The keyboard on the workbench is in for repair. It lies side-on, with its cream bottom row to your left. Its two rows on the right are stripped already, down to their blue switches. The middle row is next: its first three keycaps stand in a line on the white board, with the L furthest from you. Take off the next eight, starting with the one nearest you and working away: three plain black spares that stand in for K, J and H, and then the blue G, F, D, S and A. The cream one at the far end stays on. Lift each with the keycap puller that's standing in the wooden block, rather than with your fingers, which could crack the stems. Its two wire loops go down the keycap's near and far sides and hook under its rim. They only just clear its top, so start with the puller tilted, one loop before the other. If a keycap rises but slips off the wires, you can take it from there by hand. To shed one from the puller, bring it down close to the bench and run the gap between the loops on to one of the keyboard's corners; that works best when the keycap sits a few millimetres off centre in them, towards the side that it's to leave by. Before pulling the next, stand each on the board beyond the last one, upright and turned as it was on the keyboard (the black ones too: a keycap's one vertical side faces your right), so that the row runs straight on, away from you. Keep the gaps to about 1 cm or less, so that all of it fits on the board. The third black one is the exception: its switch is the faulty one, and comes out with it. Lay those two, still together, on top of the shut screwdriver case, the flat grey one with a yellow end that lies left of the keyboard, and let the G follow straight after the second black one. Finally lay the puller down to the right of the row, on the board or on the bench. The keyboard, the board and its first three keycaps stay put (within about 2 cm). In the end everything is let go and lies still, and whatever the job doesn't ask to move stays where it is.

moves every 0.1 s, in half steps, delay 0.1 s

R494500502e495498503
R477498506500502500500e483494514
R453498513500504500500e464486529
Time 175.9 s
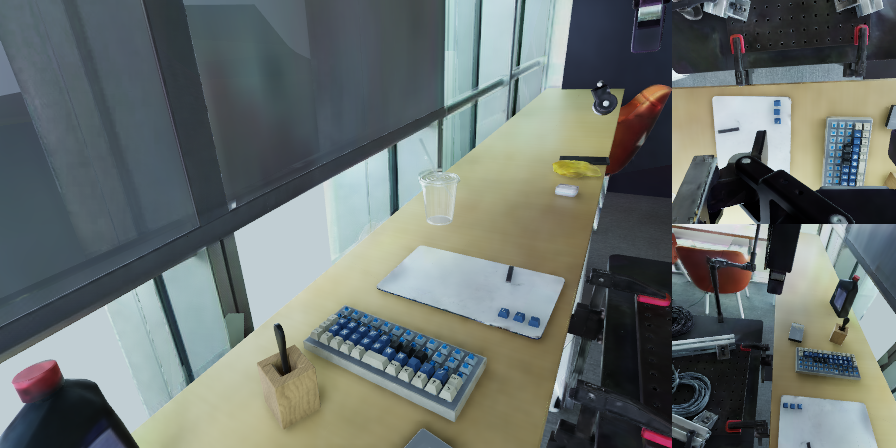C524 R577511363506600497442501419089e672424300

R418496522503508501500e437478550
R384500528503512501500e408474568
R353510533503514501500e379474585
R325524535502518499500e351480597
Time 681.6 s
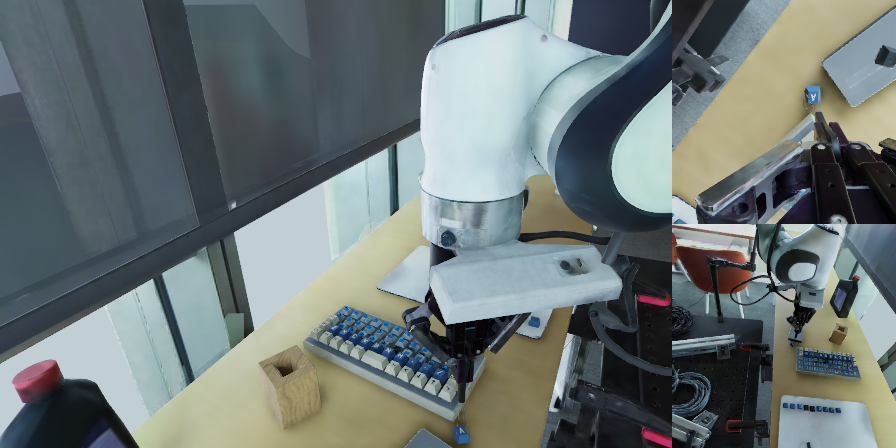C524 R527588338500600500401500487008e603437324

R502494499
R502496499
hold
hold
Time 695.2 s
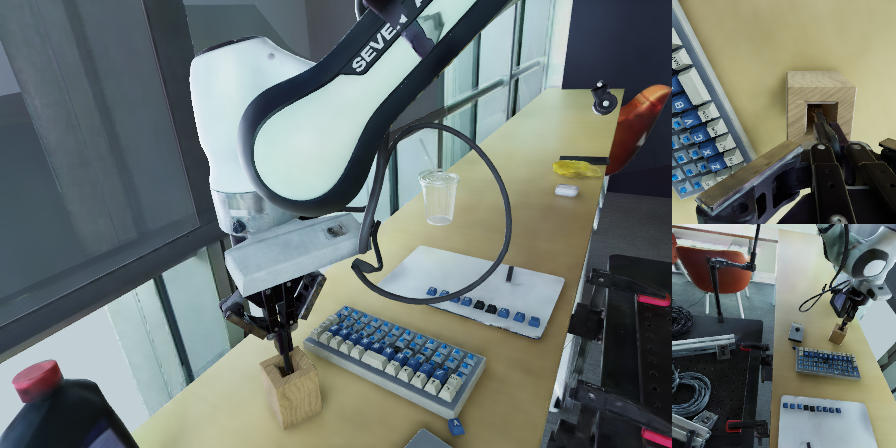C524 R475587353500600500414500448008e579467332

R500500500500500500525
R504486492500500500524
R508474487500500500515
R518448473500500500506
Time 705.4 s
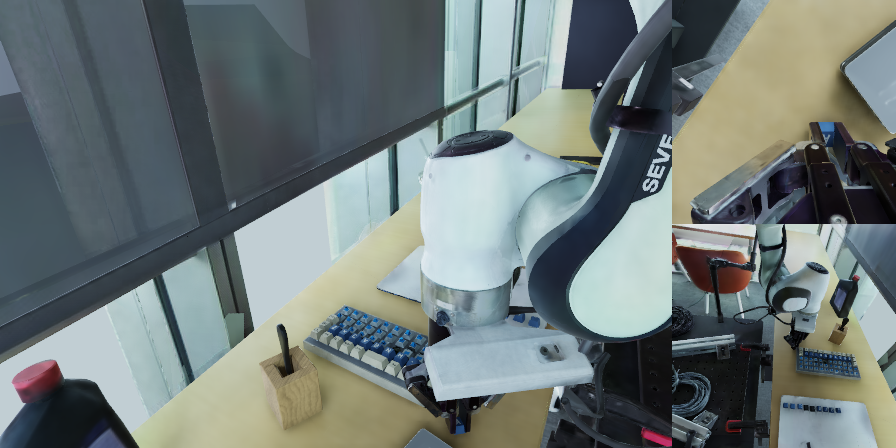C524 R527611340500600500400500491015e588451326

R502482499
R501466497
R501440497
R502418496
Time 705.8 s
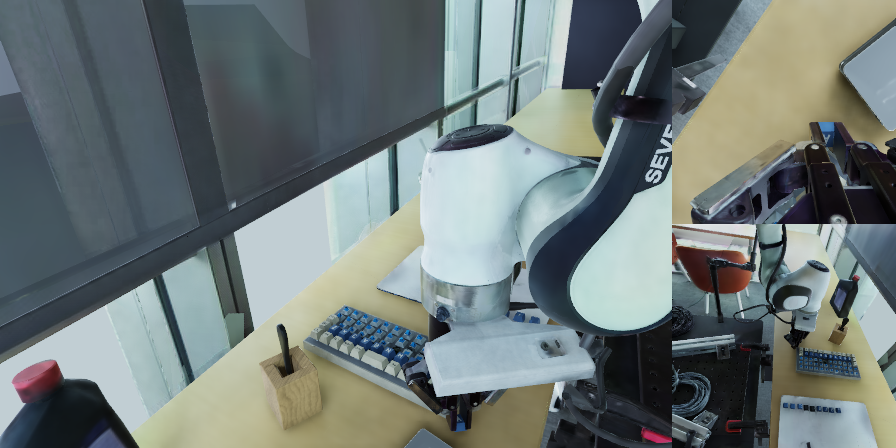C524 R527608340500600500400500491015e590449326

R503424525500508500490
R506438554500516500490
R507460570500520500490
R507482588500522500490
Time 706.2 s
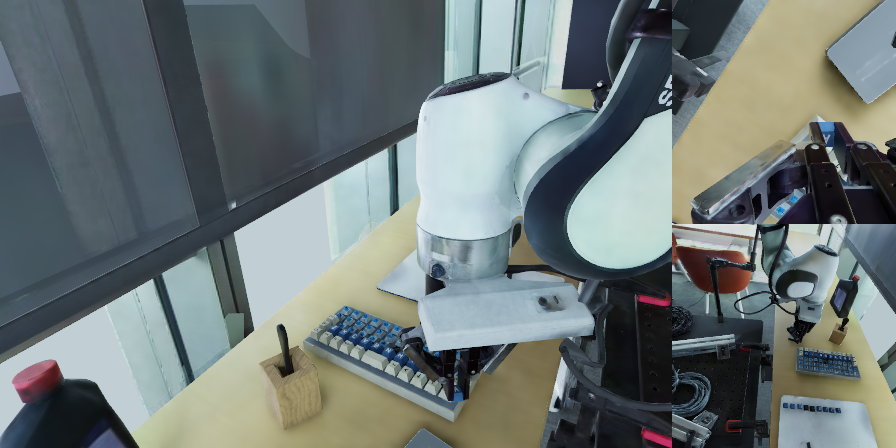C524 R527598343500600499400500495015e595443326

R504498594500524500490
R500506599500526500490
R493508578500520500490
R488510581500520500490
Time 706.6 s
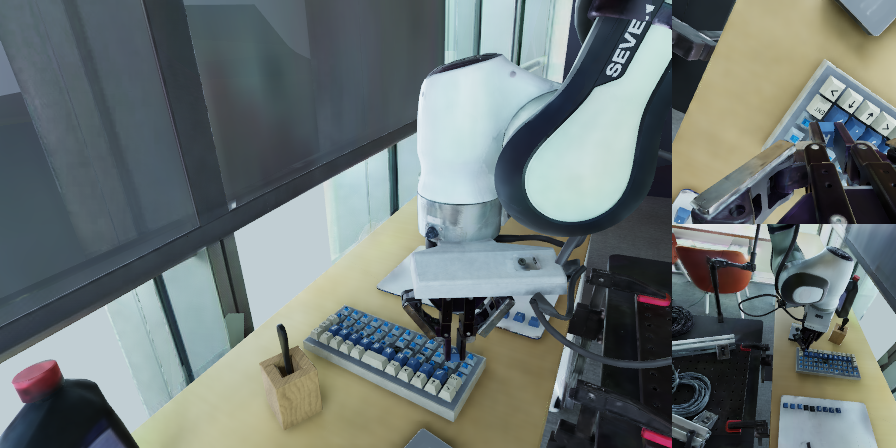C524 R530595357500600499400500509015e598442330

R484512586500522500490
R482516597500524500490
R482520583500520500490
R480522588502520499490
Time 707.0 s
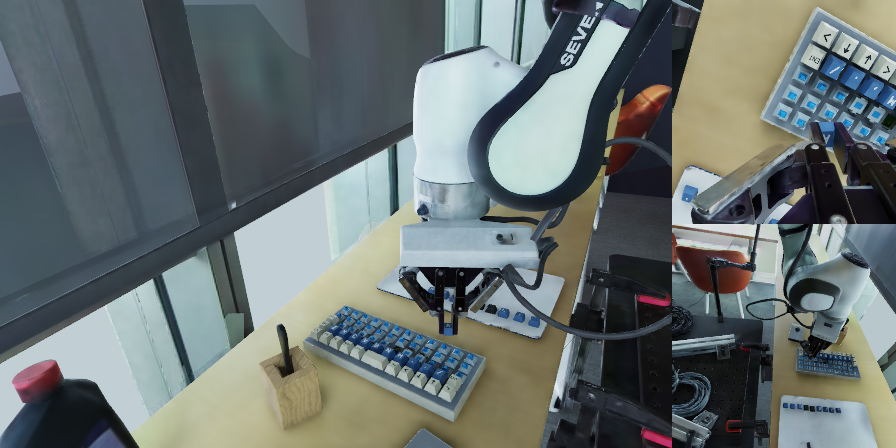C524 R530594368500600499402500520015e598443333

R480524591502522499490
R480522601502524499490
R481522586500520500490
R482522590500520500490
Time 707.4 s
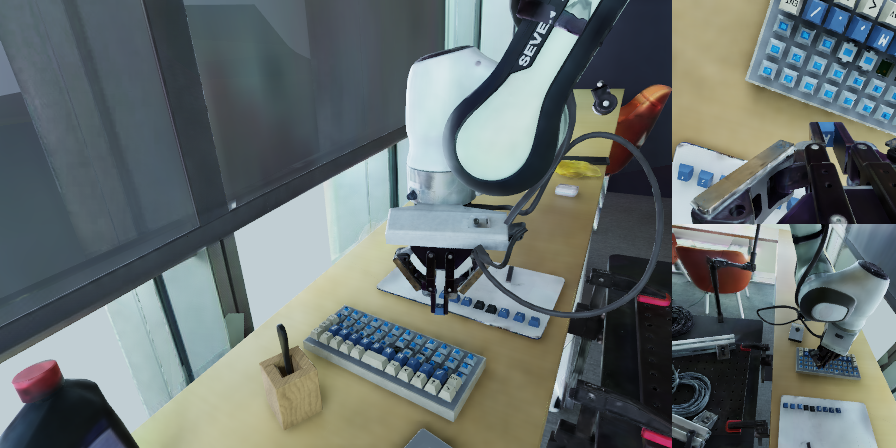C524 R530594380500600500405500530015e597445337

R482524595500522500490
R482524604500526500490
R482524587500520500490
R483524592502520499490
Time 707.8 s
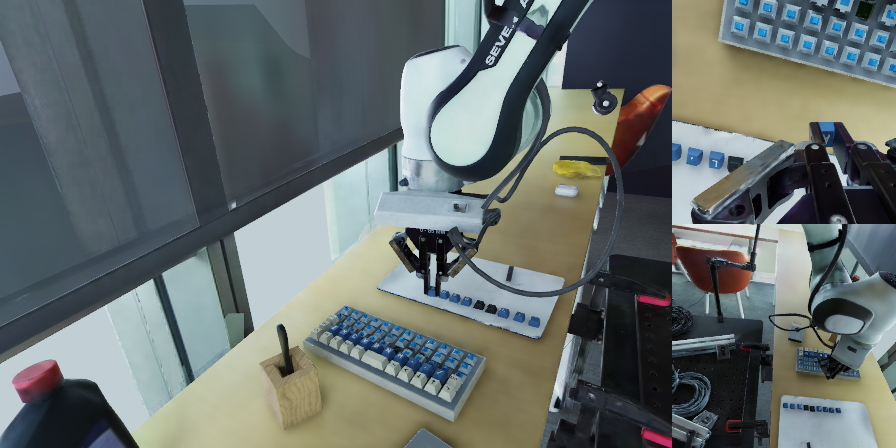C524 R530594390500600499408500540015e596447341

R482526595502522499490
R483524603502526499490
R483524589500520500490
R484536583500518500490
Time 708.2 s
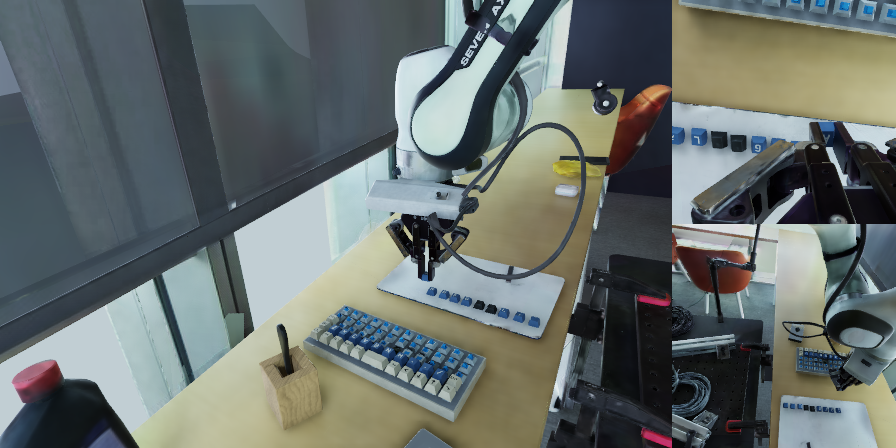C524 R530594401500600499413500550015e595451345

R486544575500516500490
R484548569502514499490
R485548563502512499490
R484542552502510499490
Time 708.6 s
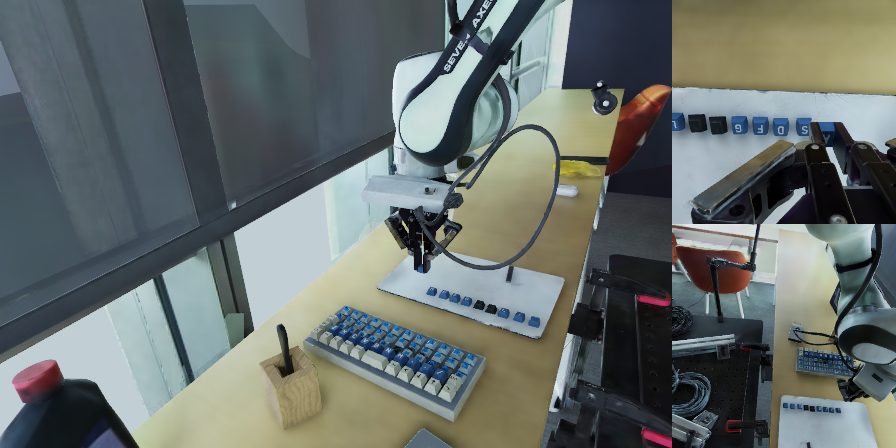C524 R530597410500600499418500557015e594455349

R485542539502506499490
R488542528
R489544522
R489544520
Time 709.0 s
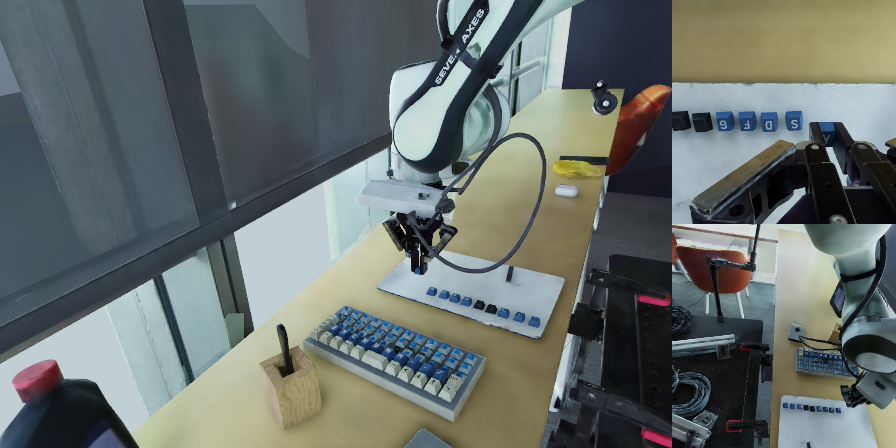C524 R529600413500600499419501559015e592458351

R489544520
R489542520
R487540521
R487534521
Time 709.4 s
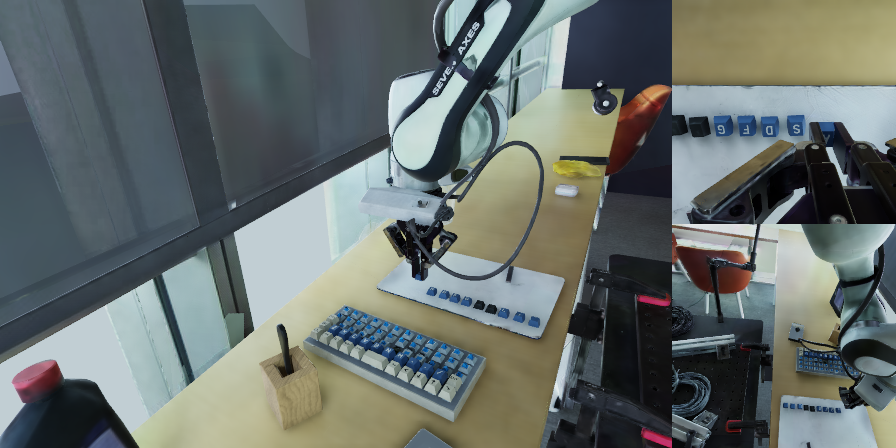C524 R530603413501600499419502559015e591461351

R487530521
R487526521
R487524521
R487522521
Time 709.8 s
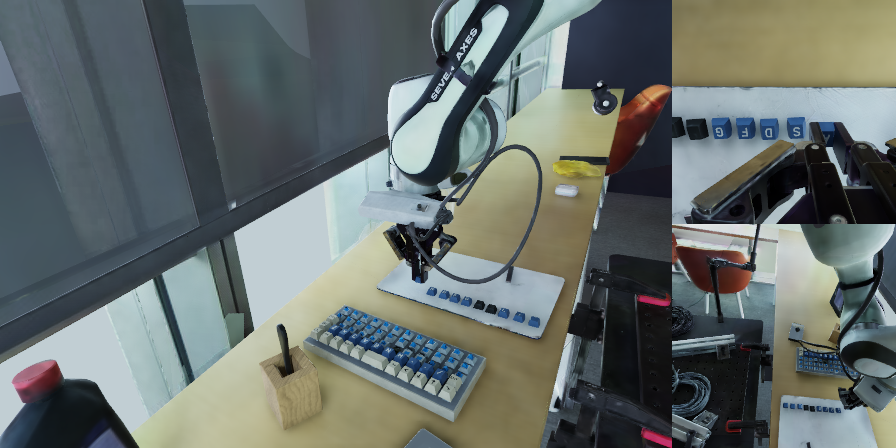C524 R530604413501600499419502559015e590462352

R487522521
R490522517
R492518513
R493510507
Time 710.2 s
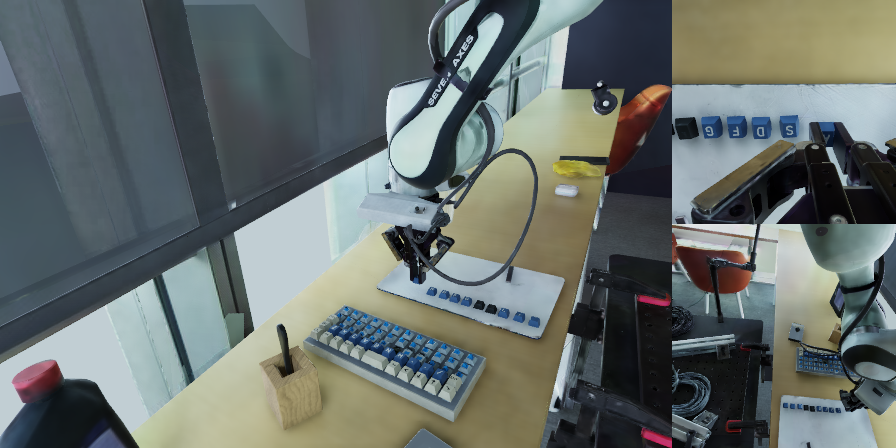C524 R529606415501600499420501560015e590463353

R494502502
R496496498
R498494497
R501494497
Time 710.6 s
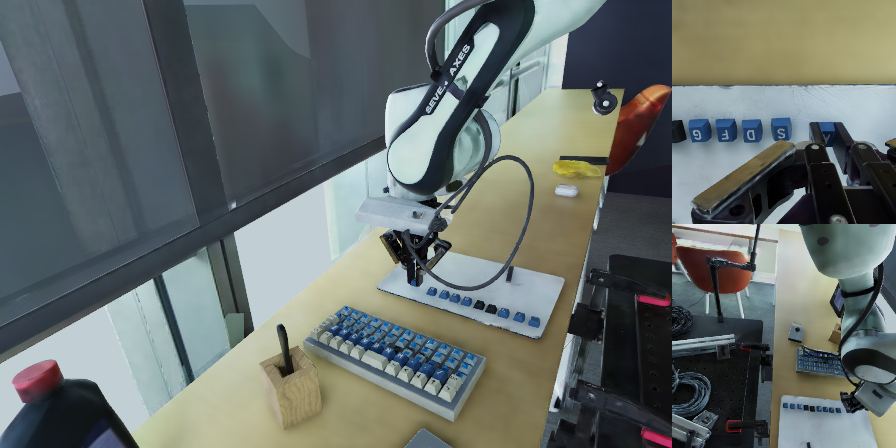C524 R528608416500600500420500559015e589465353

R503496498
R503496498
R503496498
R503496498
R503496498
R503496498
R503496498
R503496498
R505496497
R504498495
R504498495
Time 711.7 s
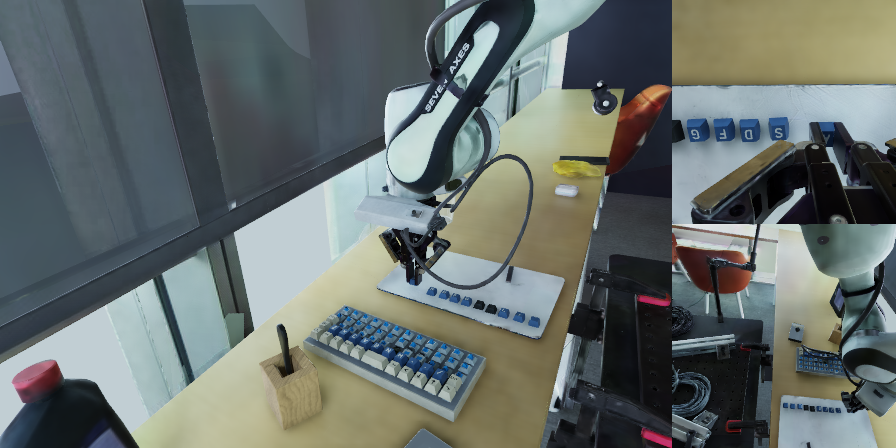C524 R527607416500600500420500560015e589465353

R504500495
R505500497
R503500498
hold
hold
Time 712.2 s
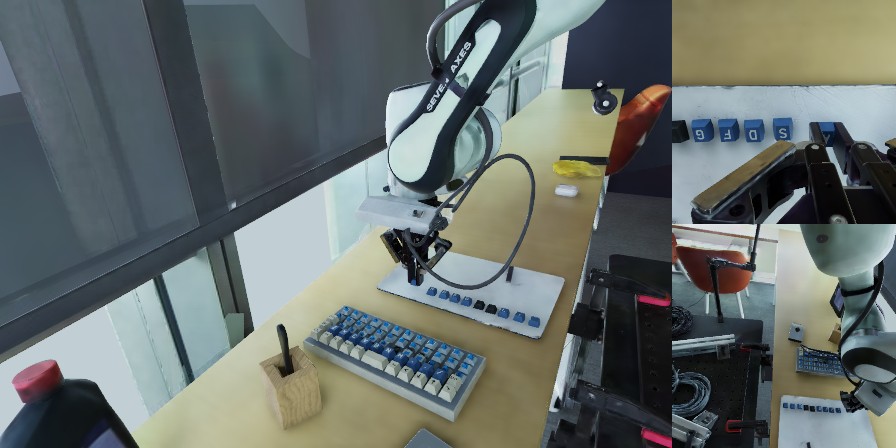C524 R528607416500600500420500560015e589465353

hold
R498506501
R498512501
R498514501
R499518503
R498522504
R497520507
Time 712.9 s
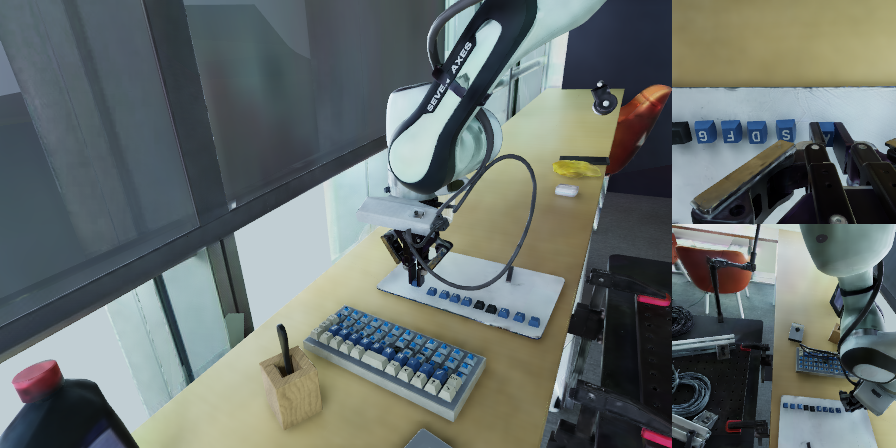C524 R528607415501600499420501559015e590464353

R496518508
R496518508
R496516508
R493514507
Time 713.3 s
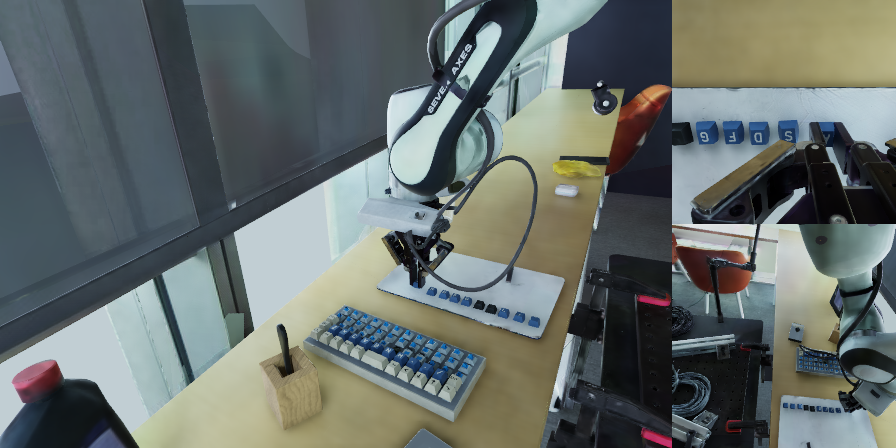C524 R529608415501600499420501559015e589465353

R493512507
R492506506
R492502506
R493500505
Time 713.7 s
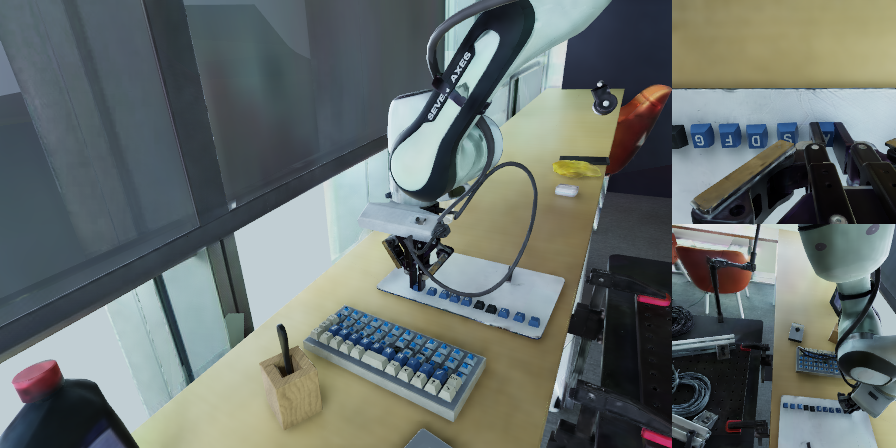C524 R528610416500600500420500559015e589466354

R497498502
hold
hold
hold
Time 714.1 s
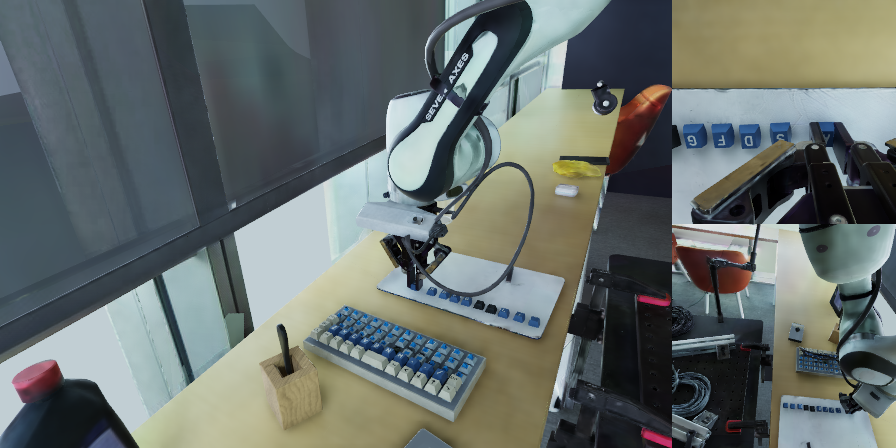C524 R528610416500600500420500559015e589467354

R502500499500500500514
R502500499500500500508
R502500499500500500508
hold
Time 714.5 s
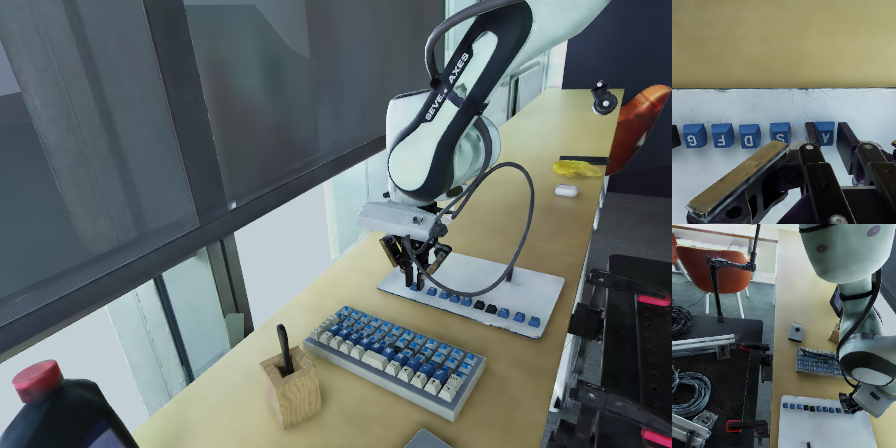C524 R528610416500600500420500559022e589467354

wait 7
R503496498
R503492498
R505484497
R505476497
R505472497
R505466497
R498468501
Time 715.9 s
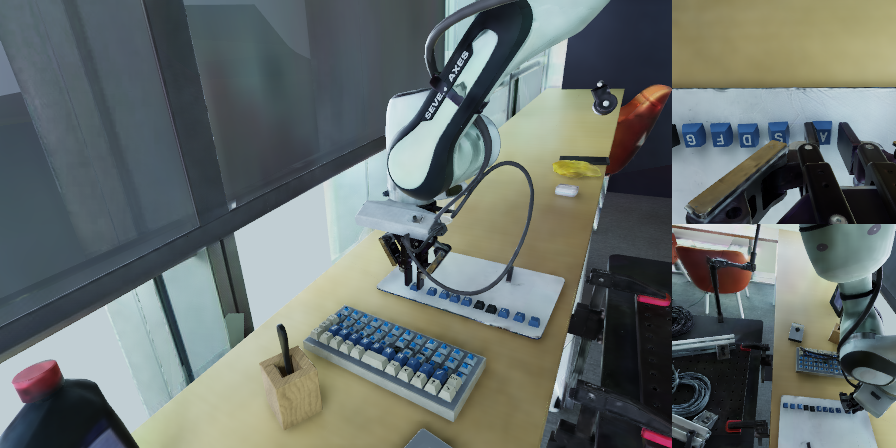C524 R527609416500600500420499559022e589466354

R495472503
R485478513
R473486521
R468494527
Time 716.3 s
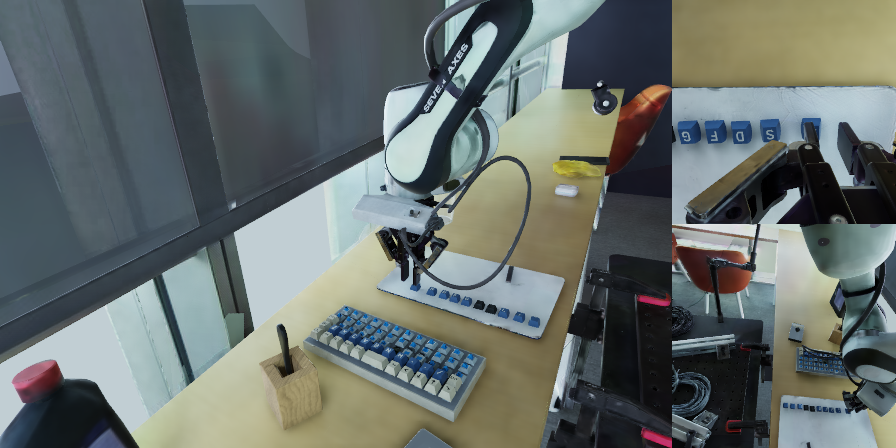C524 R525606418498600501419498559022e589466354

R467508530
R476522526
R483530521
R492530513
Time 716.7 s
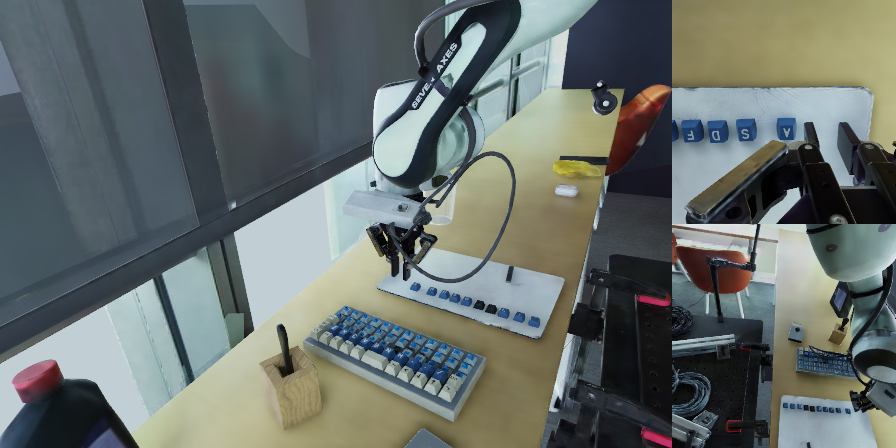C524 R521607420498600500419498559022e588469355

R495524506
R501514502
R505506497
R508500494
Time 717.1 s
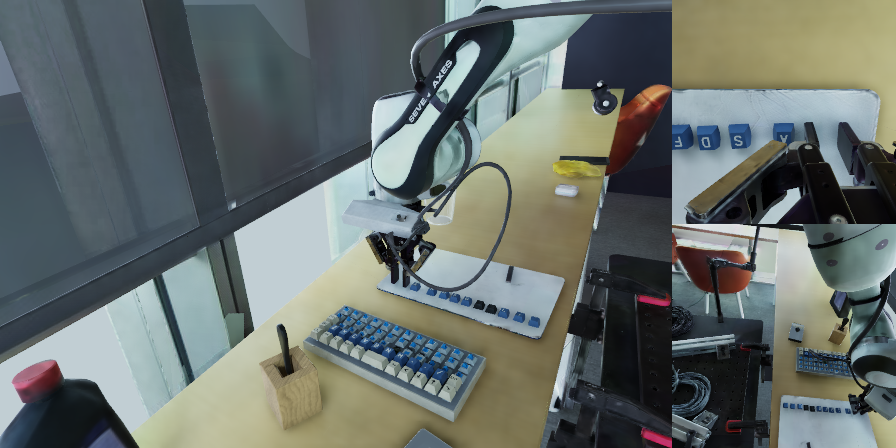C524 R522610421499600500419499559022e587472356

R512496492
R517496489
R519494485
R517492486
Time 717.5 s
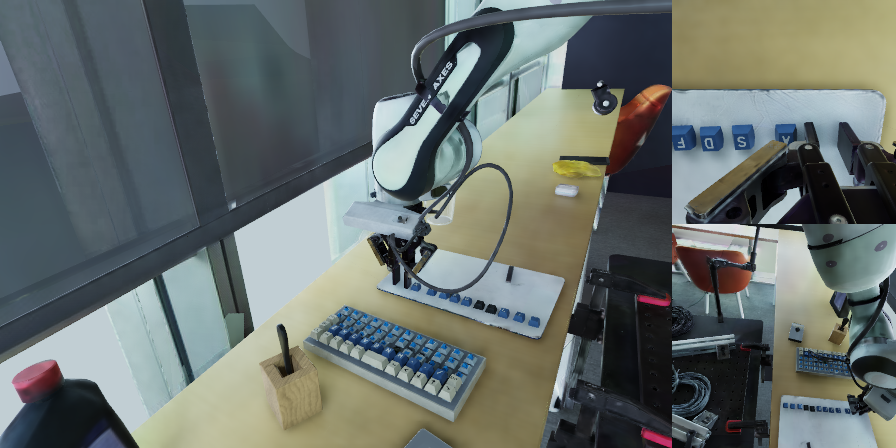C524 R522611420499600500419500559022e587472356

R519490485
R517490486
R514490488
R512490489
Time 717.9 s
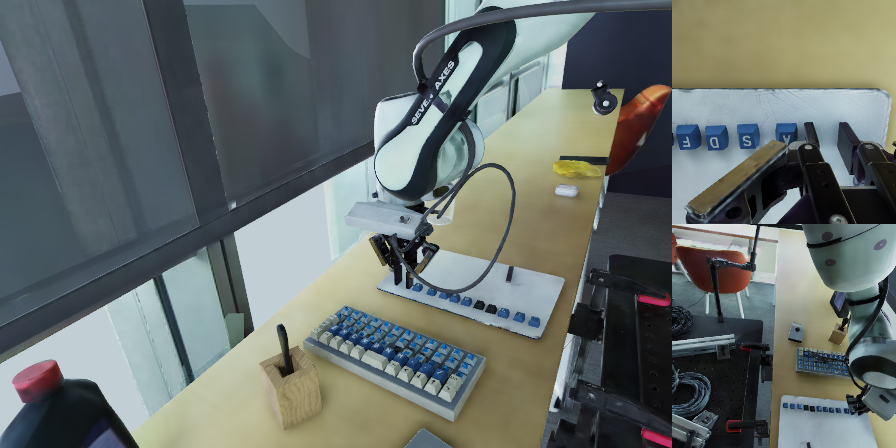C524 R523611420500600500419500559022e587471356

R510490490
R508490490
R504492492
R501492497
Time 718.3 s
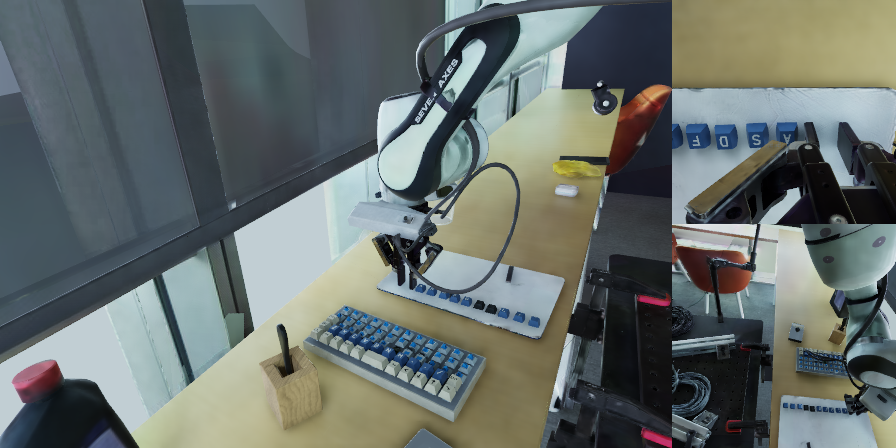C524 R525610419500600500419500559022e588470355

R499496498
hold
R499502503
R501502504
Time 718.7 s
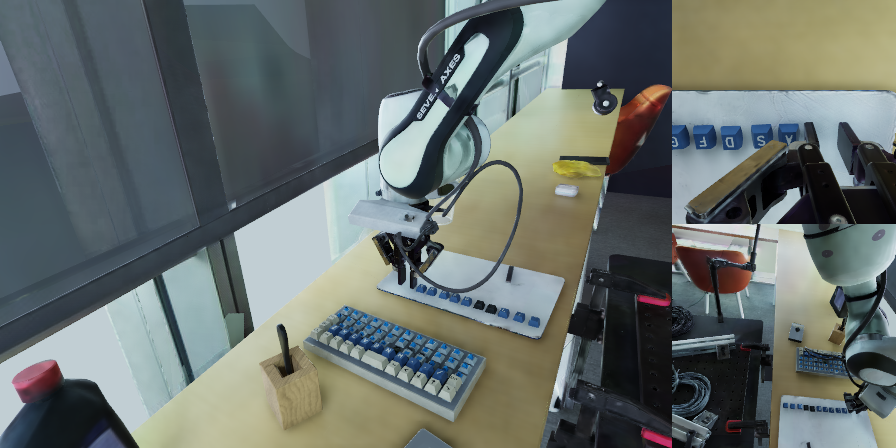C524 R524609418500600500419500559022e588469355

R499502506
R499502506
R499502506
R499502506
R499502506
R498502504
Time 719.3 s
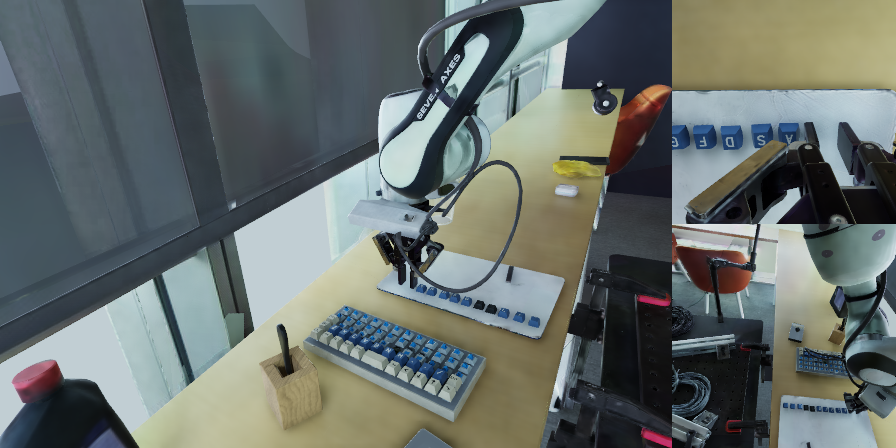C524 R525609418500600500420500560022e588469355

R498502504
R497502502
R497502502
R499502503
R499504503
R499504503
R498504501
R498504501
R497496502500500500506
R495488503500500500506
R495474503
R497462502
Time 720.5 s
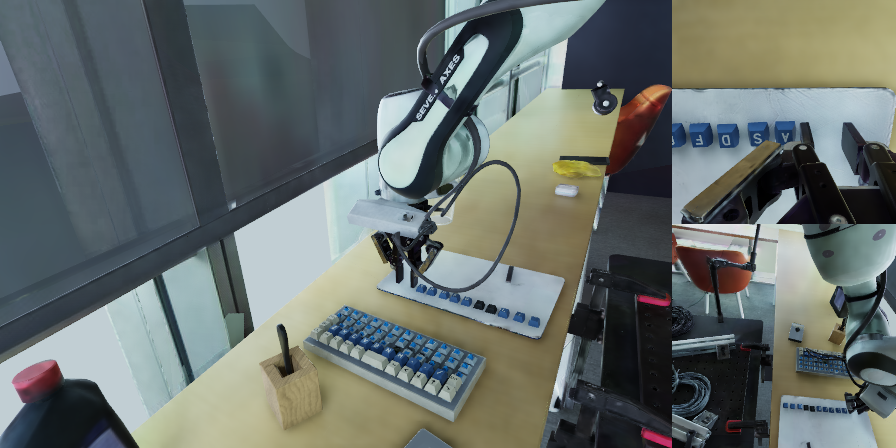C524 R524609419500600501420499559028e588469354

R501446497
R504432492
R500436476493494497500
R495444460493486497500
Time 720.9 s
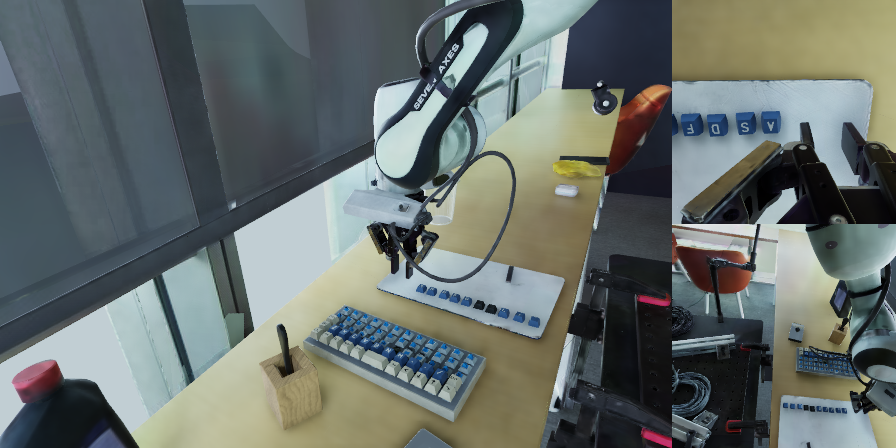C524 R522604421499600502419498559028e588467354

R484452438495474496500
R474456419495464496500
R479462423493466497500
R478460418493462497500
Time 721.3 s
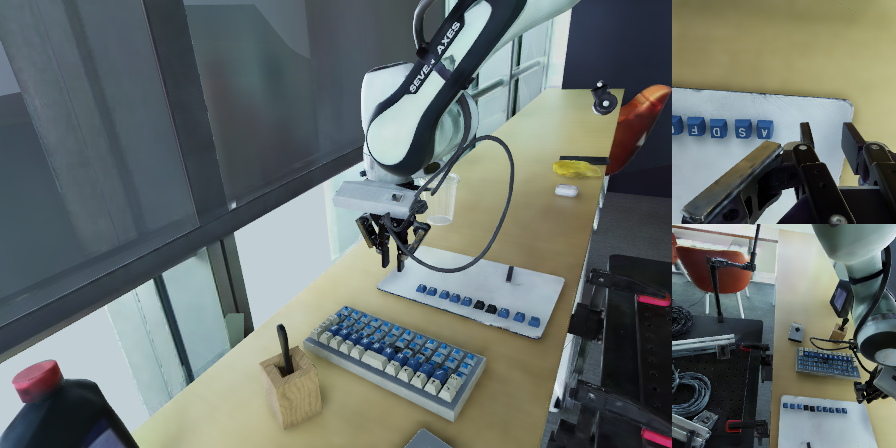C524 R517599416499600503414498551028e588464351

R480456417493460497500
R488458429493464497500
R483456422493462497500
R480454417493458497500
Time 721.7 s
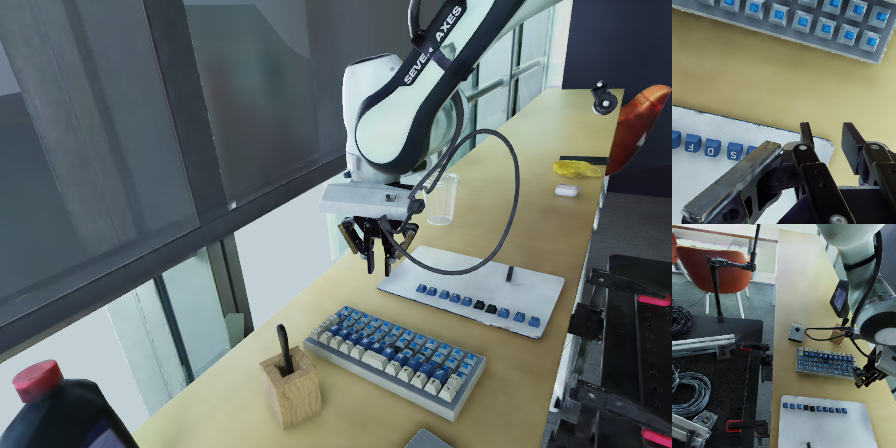C524 R510595407499600503407498535028e588462347

R486458427493462497500
R483456422493460497500
R482454420493458497500
R486460430493464497500
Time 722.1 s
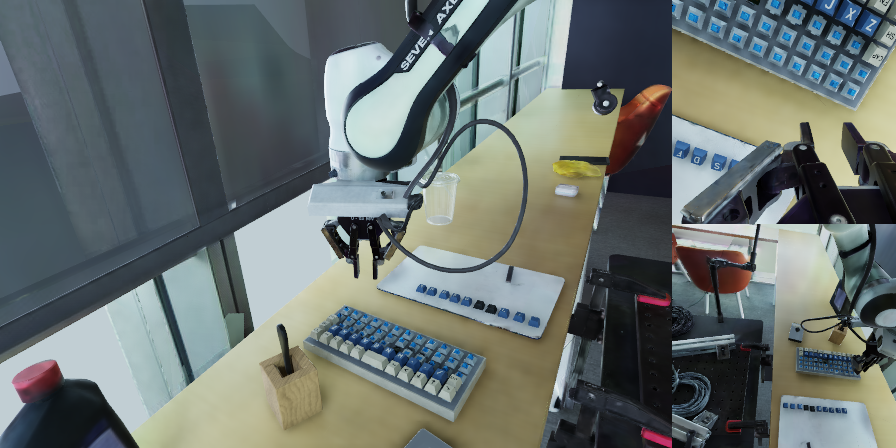C524 R504591398499600503402498518028e588460344

R483458425493460497500
R477456424495458496500
R484460434495462496500
R477456431495460496500
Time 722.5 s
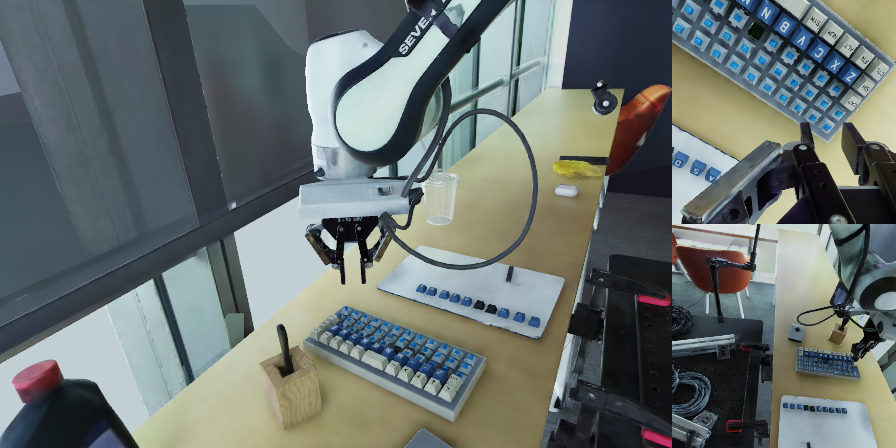C524 R497586387499600502400499499028e588458341

R470454428495458496500
R475460439495462496500
R472458434495460496500
R470456431495458496500
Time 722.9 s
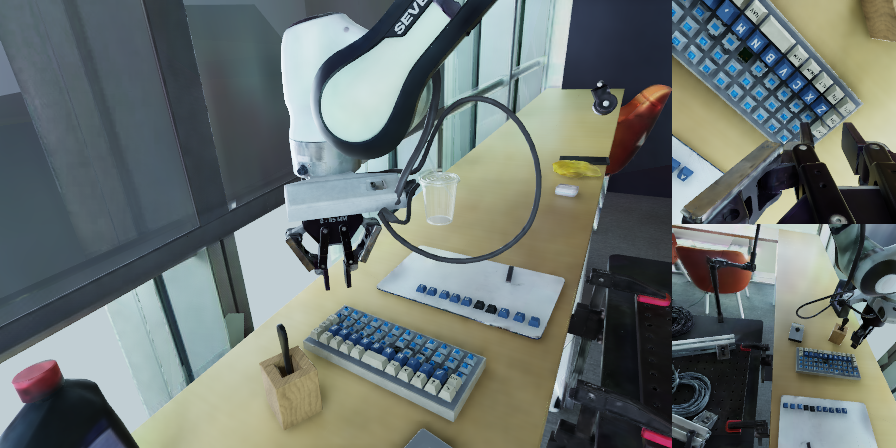C524 R492582379499600502401499483028e587457338

R475460439495462496500
R470458435497460495500
R468458432498458497500
R473462439498462497500
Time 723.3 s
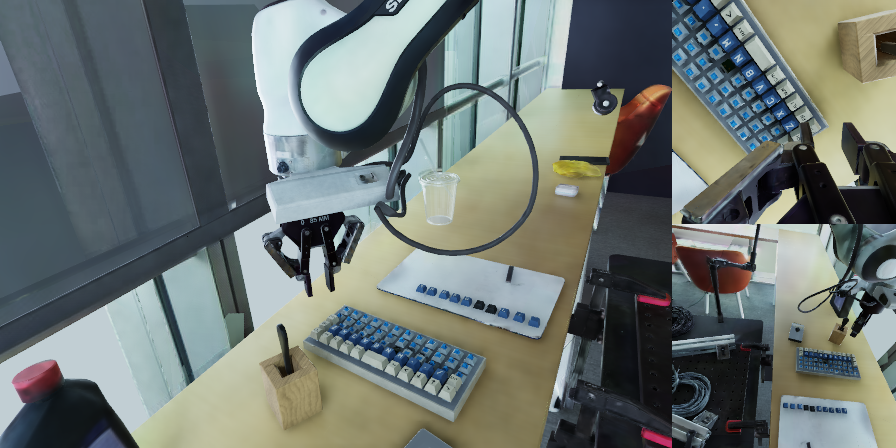C524 R486578371499600501406499466028e587457336

R473472439496468498500
R474482445495474496500
R476490451497480495500
R479494459497482495500
